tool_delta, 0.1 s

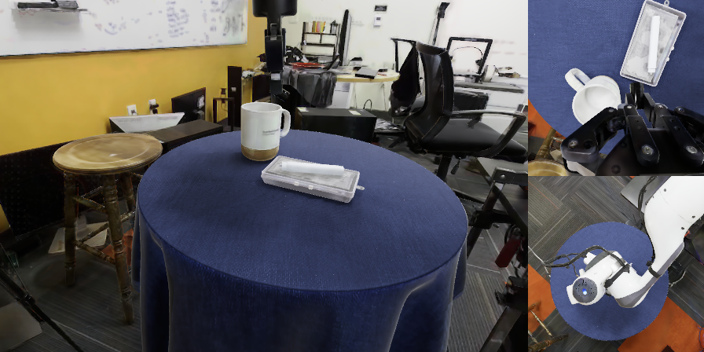R 28 94 565, 9 100 1, -9 1 -100, 19. Camera 263, 2 45 90, 100 -4 0

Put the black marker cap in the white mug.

R481473502499495499481
